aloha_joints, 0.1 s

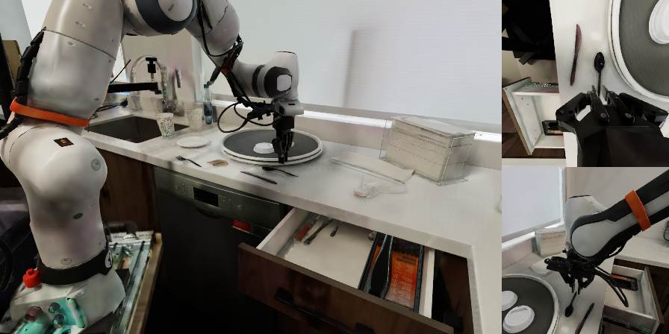R joints 43 26 -4 -101 0 128 76, 506 423 63, 2 0 -100, 59 81 1, 22. Camera 287 -493 432, 11 91 -39, 99 -12 0
[0.754, 0.449, -0.061, -1.770, -0.005, 2.241, 1.332, 0.25]

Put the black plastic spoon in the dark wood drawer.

[0.741, 0.496, -0.054, -1.706, 0.010, 2.209, 1.305, 0.25]
